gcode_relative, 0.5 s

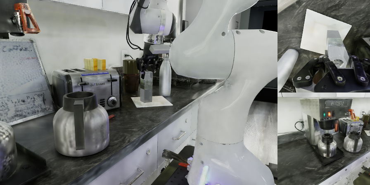R 425 -357 154, 24 -13 -96, 45 89 -1, 46. Camera -99 511 313, 54 -81 -23, -83 -55 0

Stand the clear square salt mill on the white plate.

G91 G1 X1.9 Y-21.6 Z-0.6 A-0.1 B-0.2 C-2.7 S6.5
